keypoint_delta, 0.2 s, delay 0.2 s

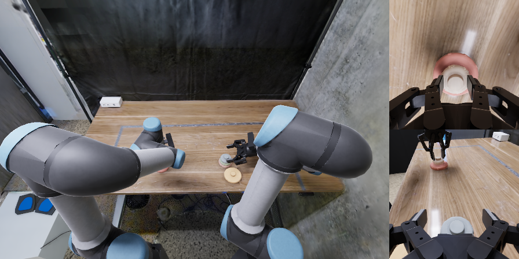R 179 836 591, -87 47 12, 14 1 99, 85. L -182 874 570, 0 100 1, 30 1 -95, 37. Camera 930, 0 74 68, 100 0 0

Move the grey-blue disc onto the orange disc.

R501480502499501496501499505 L501499500500500500501500500
